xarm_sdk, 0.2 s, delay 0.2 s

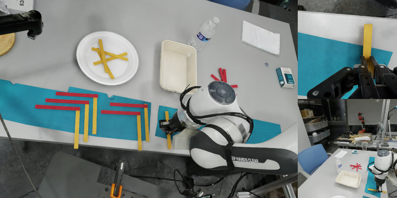R 397 -24 23, -2 -1 -100, -34 94 -1, 11. Camera 53 246 865, 45 -17 -88, 27 -91 31
arm.set_servo_cartesian([397.2, -24.4, 22.8, -179.6, -1.2, -160.3])
arm.set_gripper_position(110)

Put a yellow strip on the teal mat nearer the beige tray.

arm.set_servo_cartesian([397.1, -16.9, 18.1, -180.4, -0.2, -160.2])
arm.set_gripper_position(0)
